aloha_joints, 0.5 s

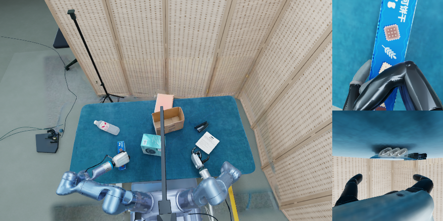R joints 27 -103 -26 -83 -72 104 -110, 331 -276 79, 73 -61 -31, 65 76 0, 99, tips 10 72 135, 5 156 140, -8 83 87, -26 81 81, -40 82 67. L joints -23 -69 -5 -77 130 60 39, 325 301 64, 30 20 -93, 32 -94 -10, 41, tips 16 97 112, 33 130 134, 33 87 88, 41 86 64, 54 83 52. Camera -134 -13 1383, 54 -1 -84, -4 -100 -1
[-0.409, -1.204, -0.079, -1.342, 2.275, 1.045, 0.683, 0.40, 0.016, 0.097, 0.112, 0.033, 0.130, 0.134, 0.033, 0.087, 0.088, 0.041, 0.086, 0.064, 0.054, 0.083, 0.052, 0.475, -1.801, -0.457, -1.440, -1.263, 1.822, -1.917, 0.94, 0.010, 0.072, 0.135, 0.005, 0.156, 0.140, -0.008, 0.083, 0.087, -0.026, 0.081, 0.081, -0.040, 0.082, 0.067]

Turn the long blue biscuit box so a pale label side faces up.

[0.132, -1.327, -0.379, -1.918, 1.638, 0.727, 1.554, 0.20, 0.016, 0.097, 0.112, 0.033, 0.130, 0.134, 0.033, 0.087, 0.088, 0.041, 0.086, 0.064, 0.054, 0.083, 0.052, 0.475, -1.801, -0.457, -1.440, -1.263, 1.822, -1.917, 0.98, 0.010, 0.072, 0.135, 0.005, 0.155, 0.141, -0.008, 0.083, 0.087, -0.026, 0.081, 0.081, -0.040, 0.082, 0.067]
